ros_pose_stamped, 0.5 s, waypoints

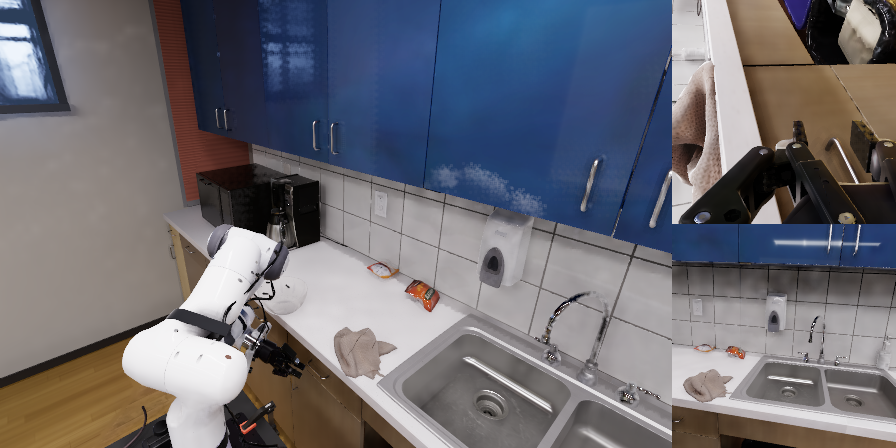R 395 184 117, 43 -85 -31, -18 26 -95, 38. Camera -136 -599 1048, 62 69 -38, 75 -67 0
pose: {position: {x: 0.3946, y: 0.1840, z: 0.1172}, orientation: {x: -0.204, y: 0.783, z: -0.574, w: 0.125}}
gripper: {position: 0.0382}

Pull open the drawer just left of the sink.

pose: {position: {x: 0.4143, y: 0.2372, z: 0.0690}, orientation: {x: -0.173, y: 0.711, z: -0.664, w: 0.154}}
gripper: {position: 0.0387}
